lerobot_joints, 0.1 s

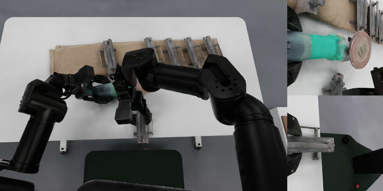R joints -78 -7 114 -66 -7 -28 86, 303 -33 25, -43 -27 -86, -2 96 -30, 34. L joints -13 23 -17 -94 -18 22 -72, 446 92 22, 15 -71 -69, -98 -20 0, 59. Camera 152 -2 858, 31 -5 -95, -1 -100 4
{"right_j1.pos": -78.5, "right_j2.pos": -7.0, "right_j3.pos": 113.6, "right_j4.pos": -65.6, "right_j5.pos": -7.4, "right_j6.pos": -27.7, "right_j7.pos": 86.4, "right_grip.pos": 36, "left_j1.pos": -12.9, "left_j2.pos": 22.6, "left_j3.pos": -16.8, "left_j4.pos": -94.0, "left_j5.pos": -17.9, "left_j6.pos": 22.2, "left_j7.pos": -72.0, "left_grip.pos": 62}

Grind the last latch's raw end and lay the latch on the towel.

{"right_j1.pos": -80.4, "right_j2.pos": -8.6, "right_j3.pos": 113.1, "right_j4.pos": -69.4, "right_j5.pos": -8.6, "right_j6.pos": -25.8, "right_j7.pos": 87.5, "right_grip.pos": 0, "left_j1.pos": -12.9, "left_j2.pos": 22.6, "left_j3.pos": -16.8, "left_j4.pos": -94.0, "left_j5.pos": -17.9, "left_j6.pos": 22.2, "left_j7.pos": -72.0, "left_grip.pos": 19}
